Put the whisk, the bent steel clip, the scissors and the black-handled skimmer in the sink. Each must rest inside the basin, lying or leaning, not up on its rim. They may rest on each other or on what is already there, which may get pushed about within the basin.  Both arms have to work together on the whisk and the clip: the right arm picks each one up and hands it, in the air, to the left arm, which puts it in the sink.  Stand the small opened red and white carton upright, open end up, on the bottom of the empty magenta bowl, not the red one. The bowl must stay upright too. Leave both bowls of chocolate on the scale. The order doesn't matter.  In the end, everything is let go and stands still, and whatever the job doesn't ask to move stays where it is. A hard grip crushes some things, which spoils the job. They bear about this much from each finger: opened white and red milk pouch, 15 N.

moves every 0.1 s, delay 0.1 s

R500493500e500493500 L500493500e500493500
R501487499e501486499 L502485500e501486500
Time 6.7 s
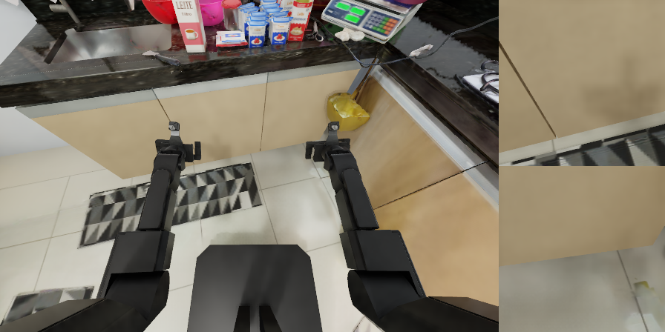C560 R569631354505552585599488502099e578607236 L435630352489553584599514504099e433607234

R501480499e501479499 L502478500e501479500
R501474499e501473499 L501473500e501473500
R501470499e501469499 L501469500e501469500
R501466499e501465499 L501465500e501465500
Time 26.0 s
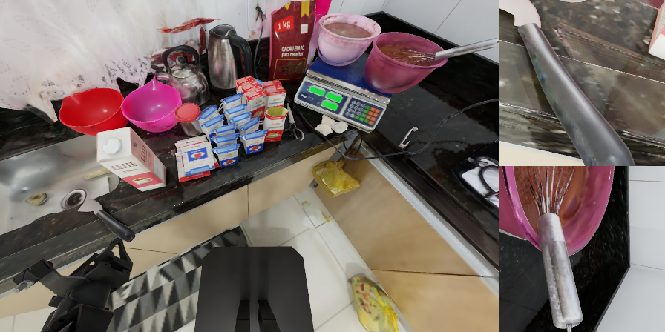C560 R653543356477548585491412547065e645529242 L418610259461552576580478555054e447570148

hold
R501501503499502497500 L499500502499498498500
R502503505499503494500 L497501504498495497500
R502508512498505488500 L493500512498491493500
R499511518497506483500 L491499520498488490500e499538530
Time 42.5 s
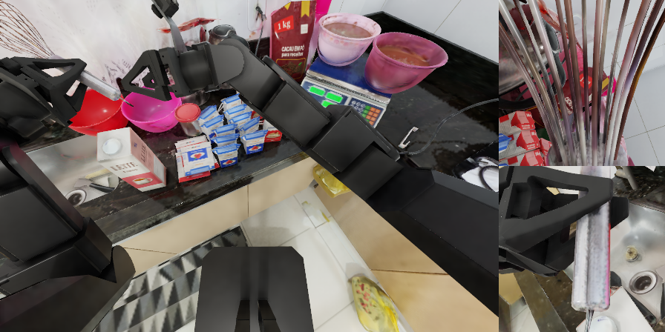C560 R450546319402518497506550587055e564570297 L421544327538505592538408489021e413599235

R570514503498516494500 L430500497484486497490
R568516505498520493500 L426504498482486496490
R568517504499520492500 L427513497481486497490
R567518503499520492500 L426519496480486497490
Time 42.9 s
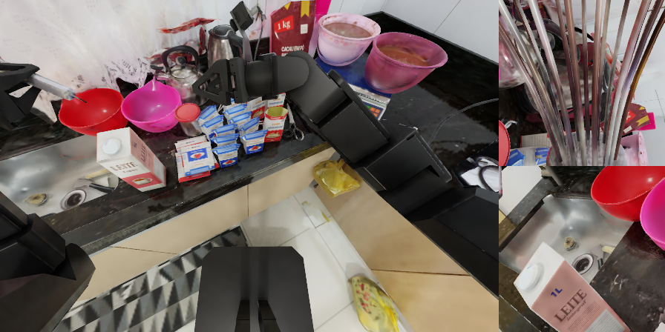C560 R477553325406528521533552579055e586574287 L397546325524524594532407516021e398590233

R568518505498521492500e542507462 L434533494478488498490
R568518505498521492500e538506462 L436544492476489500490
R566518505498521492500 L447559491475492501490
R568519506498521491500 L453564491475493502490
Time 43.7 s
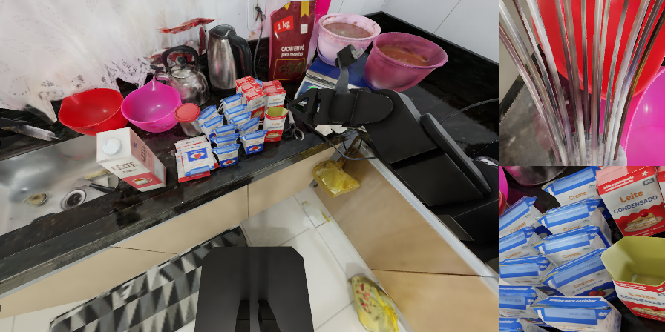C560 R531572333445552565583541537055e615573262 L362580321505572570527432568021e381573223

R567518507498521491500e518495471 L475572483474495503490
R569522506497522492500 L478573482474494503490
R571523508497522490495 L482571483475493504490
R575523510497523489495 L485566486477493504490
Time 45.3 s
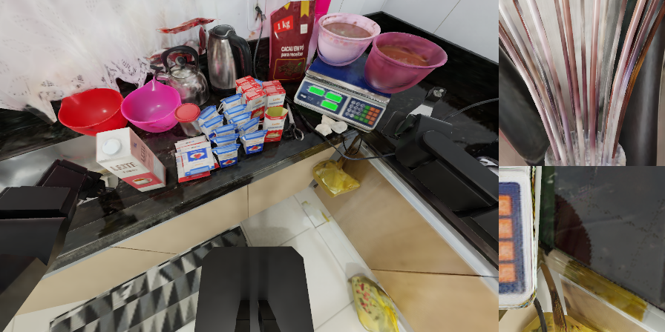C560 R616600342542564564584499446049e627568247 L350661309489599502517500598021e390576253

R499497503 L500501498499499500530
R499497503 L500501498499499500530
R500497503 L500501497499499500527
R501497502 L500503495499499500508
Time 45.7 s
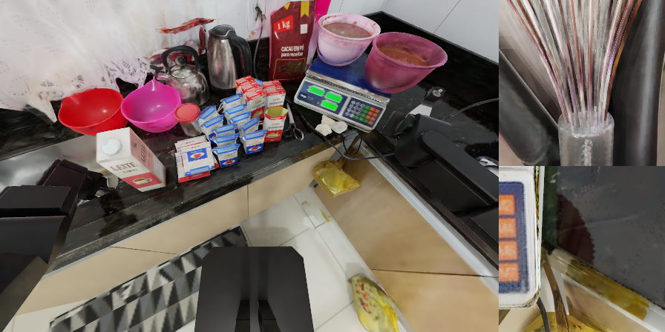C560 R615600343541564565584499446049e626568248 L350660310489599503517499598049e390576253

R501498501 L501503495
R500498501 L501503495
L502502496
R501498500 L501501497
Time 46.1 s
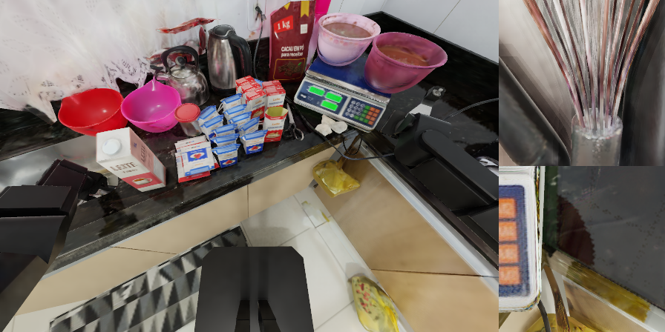C560 R615600343541564565584500446049e626568248 L350660309489599502517500599050e390576253

hold
hold
hold
hold
hold
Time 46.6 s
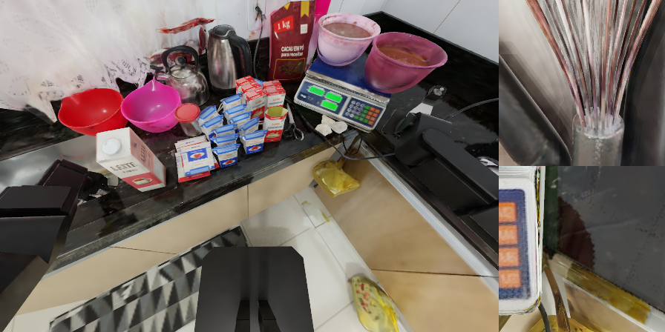C560 R615600343542564565584500446049e626568248 L350661309489599502517500599050e390576253

hold
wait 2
R505503499499501501500
R511507499498503501500
R525517498495508504500
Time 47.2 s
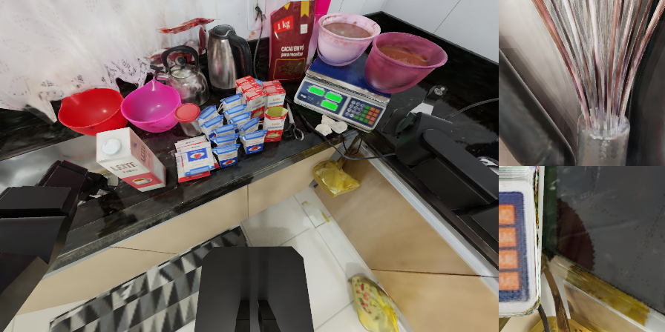C560 R617600344542564564584500445049e626568248 L350661309489599502517500599050e390576253

R534526496493512506500
R541531495492514506500
R541533495492514507500
R537530500494512506500
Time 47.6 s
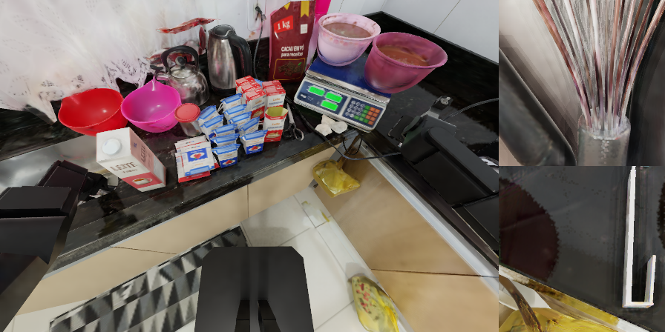C560 R631612341545574549574500432049e625570248 L350661308489599502517500599050e390576253

R533526506496509504500
R523524509498505503500
R517522509499503502500
R510516507
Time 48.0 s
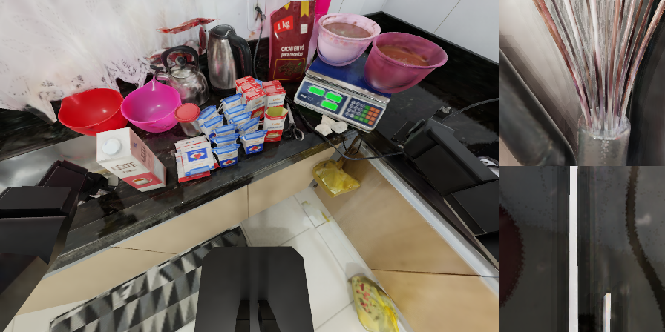C560 R641622344546577544569500428049e623571251 L350661308489599502517500599050e390576253

R506509506
R503506502499501501460
R501504500499501501460
R498501501499501501465
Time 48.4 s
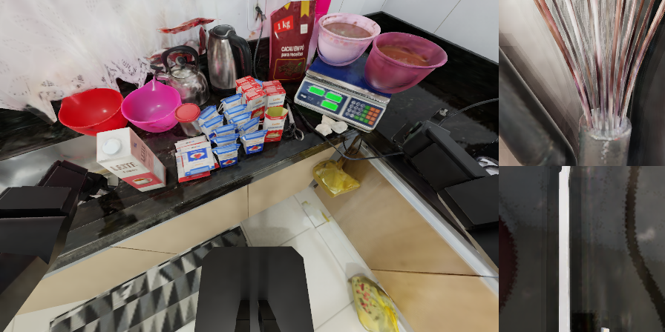C560 R643624345547577543568500426018e622572253 L350661308489599502517500599050e390576253

R497500502500500501483
R497499503500500500483
R497499501500500500483
R498499502
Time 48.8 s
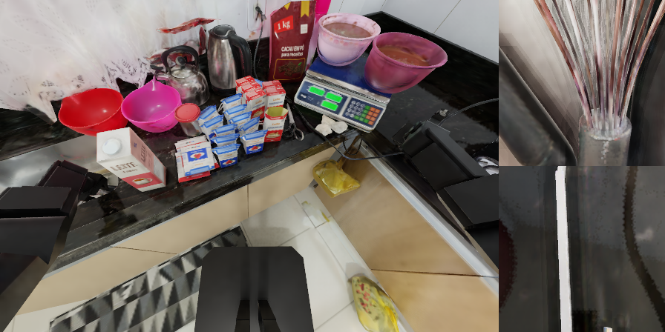C560 R643624346547577543568500426018e621572253 L350661308489599502517500599050e390576253

hold
hold
hold
hold
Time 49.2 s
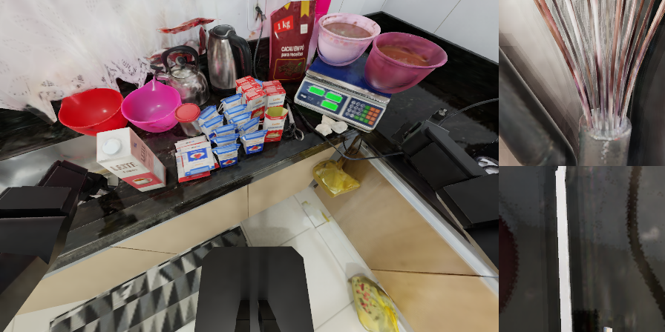C560 R643624346547577543568500426018e621572253 L350661308489599502517500599050e390576253

hold
R500493499 L500490500
R501486498 L500481500
R501469495501499500490 L497457504
R502453493502498500490 L493435506503502502500
R483452489507491502490 L490426510511509505500
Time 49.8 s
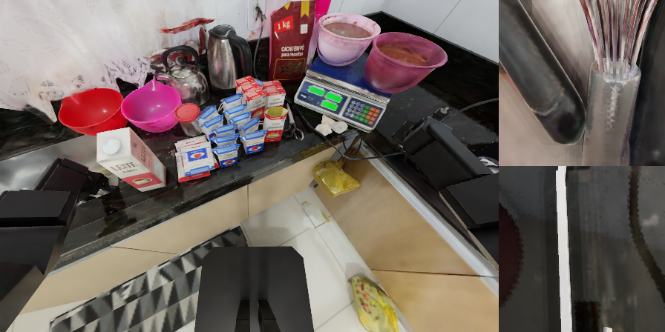C560 R641620345544579542567502426018e623571252 L354654307494600499514501599050e388576247

R459464485511484505490 L498431512517515505500
R436484479511479509490 L516447504520517501500
R431491478511479509490 L520454500521517502500
R434486480513480509490e493519459 L523451489522516503500
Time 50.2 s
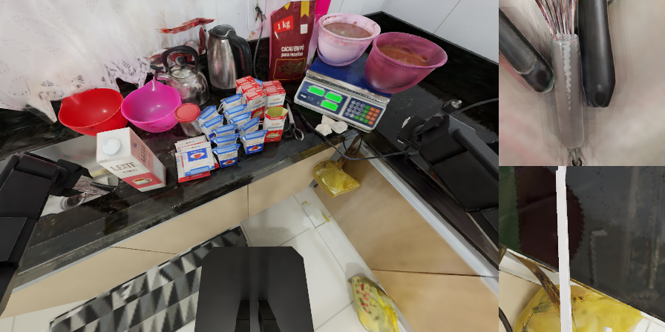C560 R625609340527576559580516442018e627570240 L356634308494598521530482594050e382573229

R432486481513480511490e489521461 L526444482523515504500
R430491479512481512490 L534439480524515503500
R432491478512480511490 L543438482524514500500e523510442
R434488479512481511490 L549440490523514496500e527515458
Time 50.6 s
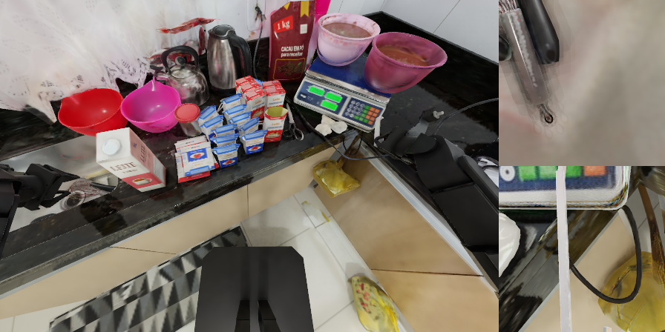C560 R595605333494564576589539475018e623578226 L368612299499585553549455574050e385575203

R436490477511482510490 L550439497522514493500
R433490478511481511490 L549438504521514491500
R433490477510481512490e483515481 L548439505520514491500
R434489478508481512490e482516488 L549442505519513491505
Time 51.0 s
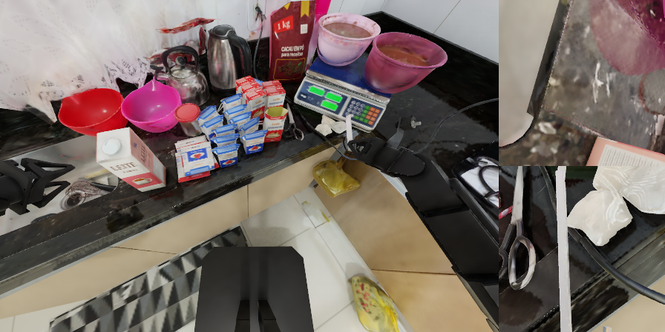C560 R573601327468550580585552502018e619582219 L385594298519569570553433552050e393580193

R432488478506481513490 L549440506520513491505
R432485480505481513490 L550437508522514490505
R432482481504481513490 L549436508522513490500
R432477483503480514490 L548438507521513490500
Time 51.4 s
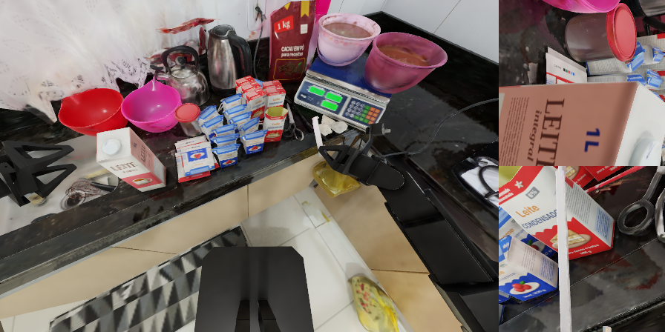C560 R546598319440536571571565527018e612588218 L404574299542546578548415524055e399586195

R433469488503481514490 L549438507521514491500e507513529
R435467491502482514490 L547440506521513491500e505511532
R434466489500481515490 L545445504519512492500
R436465490498481514490 L536458503514510494500
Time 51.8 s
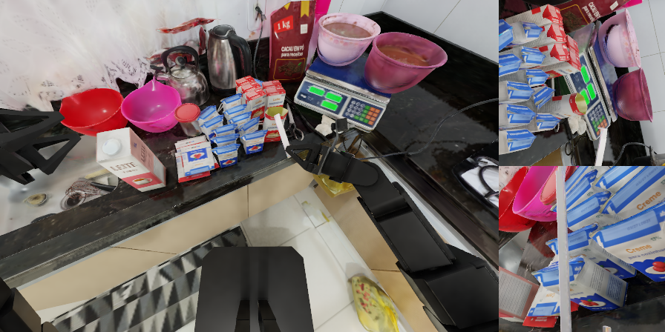C560 R517587313415519549544578544018e601596229 L424550301562514577534407490056e403592206

R438465492497481514490e459517536 L527470502510507497500
R439464494495482514490e454515538 L515485501505504499500
R440465496492483514490 L509491501503503499500
R441464496492482513490 L506495501
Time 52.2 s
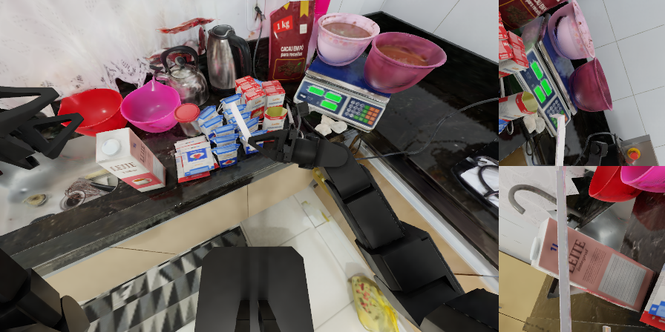C560 R492573310403504523514588545018e585601243 L429544301566507575531407481056e405595212

R442464497492482513490 L505494501e496497501
R441465496491482512490 L505494501e496497501
R442466496491482512490 L504497501
R444467497492482512490 L502497501
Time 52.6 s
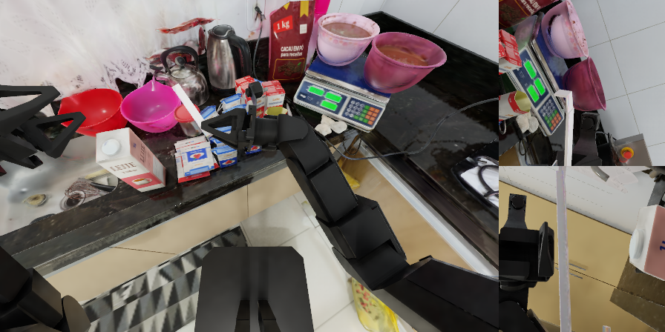C560 R469558307401487498487593534018e565601258 L430543302567505574529406480056e405595212

R446470499491483511490 L501497501
R460480501493489507490 L501496500
R474488501495493505490 L500497500
R491497501497497502490e501492511 L500497500
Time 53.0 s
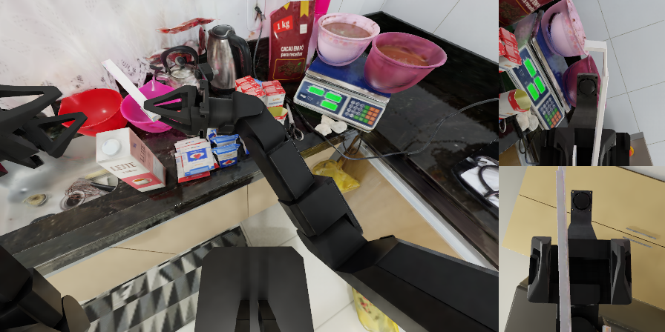C560 R452548305405473481469593522018e549598268 L430543302567505574529406480056e405595212

R498502503e509494509 L501498500
R502503500 L501498500
R505504503
R504504502
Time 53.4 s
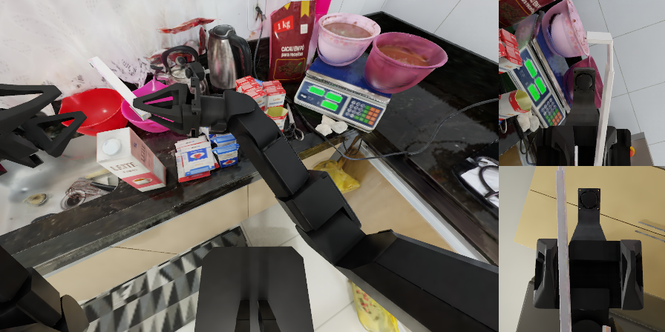C560 R450548305406473480469593520018e549597270 L431543302567505574529407480056e404594212

R504504502
R503503502
R502501501
hold
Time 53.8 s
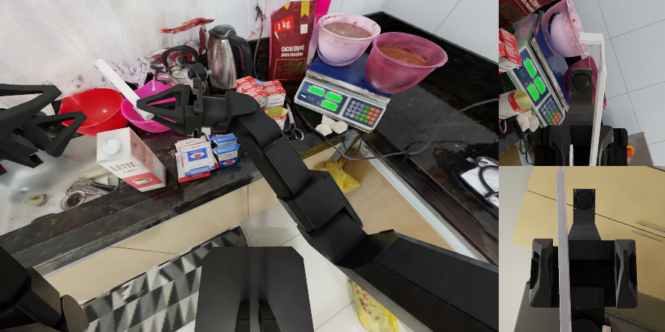C560 R451549306406473481470593521018e550597270 L431543302567505574529407480056e404594213

hold
L505498505
L510498510
L523496521
L530497530
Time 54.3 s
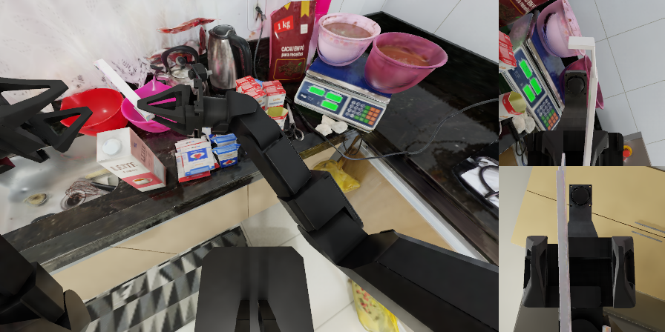C560 R451549306406474481470593521018e550597270 L434542305567505574529406480056e404594216

L534496529
L529499525
L519502518
L511502512
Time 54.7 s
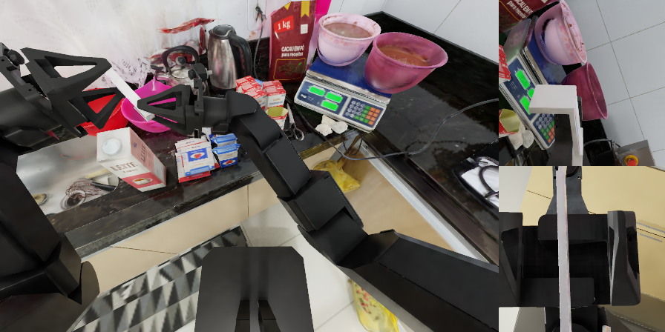C560 R451549306406474481470593521018e550597270 L445541315568505573531407478056e403594229

L503503507499499499460
L500503505499499499460
L498503505499498498460
L498503504499499498477
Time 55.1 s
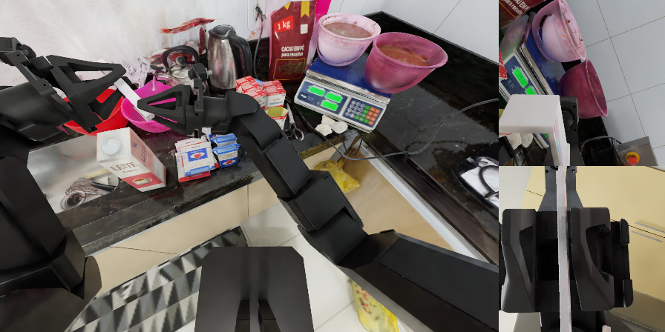C560 R452548306406472481469592522018e550597270 L447541317568506573531407479004e403593232

L499501503
L499501503
L499501502
L499500502
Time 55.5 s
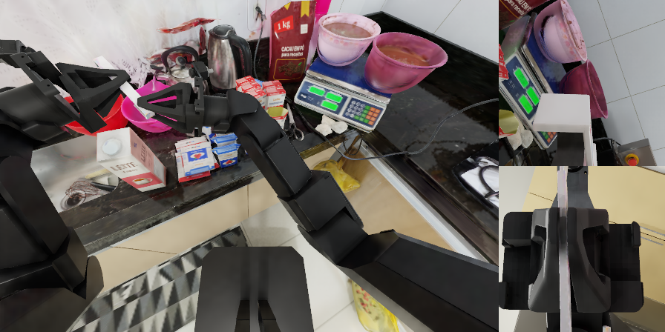C560 R452548306406473482469593522018e550597270 L447541317568506573531407479004e403594232

L499500501
hold
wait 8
R499500499500499500535
R499500499500499500535
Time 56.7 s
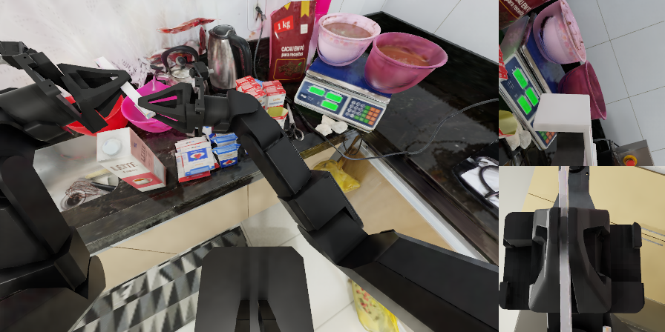C560 R452548306406473481469593522022e550597270 L447542317568505573530407479003e404594232

R499500499500500500529
R502494502501501501509
R503493501
R502495501
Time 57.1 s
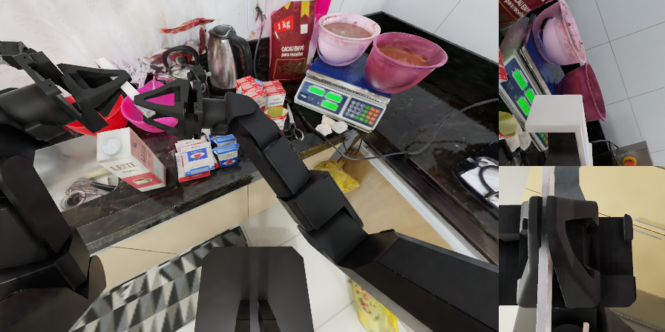C560 R451550306406474480470593520051e550597270 L447542318568505574530407479003e404594232

R502496500
R502496500
R502496500
R510500502
R518503504
R539509509 L490500500497498501497
R554513511e547500493 L481501500494497502497
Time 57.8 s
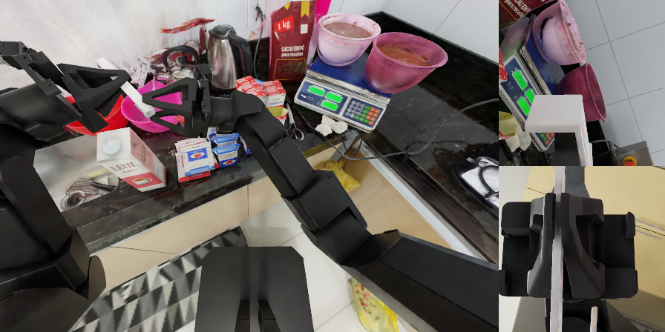C560 R456550307406474479469593521051e555597270 L447542318567506574530407480003e403594232

R563518514503506494500e559498491 L458501499490493505497
R562521512507509487500 L439503499485491506497
R556511507511510485500 L427503501482489507497
R549507504512511483500 L425505501480488507497
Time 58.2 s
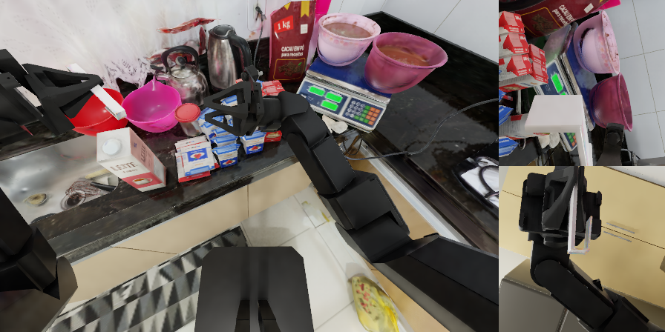C560 R479556313402485486481594529051e575595267 L431543317560522577536407498003e393586229

R546505503513511482500 L426511499479489507497
R546504504514510482500 L426515499479489507497
R546504505513511483500e541483488 L428526499479488507497
R547504506513511483500e538482486 L429532499479488508497
